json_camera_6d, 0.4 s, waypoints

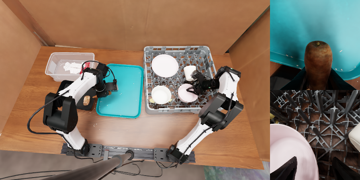R 348 -16 825, -56 12 82, 59 -63 50, 48. L -199 28 850, 1 42 91, 26 87 -41, 27. Camera 872, 1 -40 -92
{"right": {"position": [0.348, -0.016, 0.825], "rotation": [-0.579, -0.765, -0.281, 0.593, -0.632, 0.499], "gripper": 0.048}, "left": {"position": [-0.199, 0.028, 0.850], "rotation": [0.965, -0.244, 0.098, 0.262, 0.873, -0.411], "gripper": 0.027}}

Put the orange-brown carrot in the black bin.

{"right": {"position": [0.348, -0.043, 0.768], "rotation": [-0.612, -0.711, -0.347, 0.594, -0.702, 0.392], "gripper": 0.048}, "left": {"position": [-0.244, 0.012, 0.849], "rotation": [0.900, -0.406, 0.158, 0.435, 0.819, -0.373], "gripper": 0.009}}
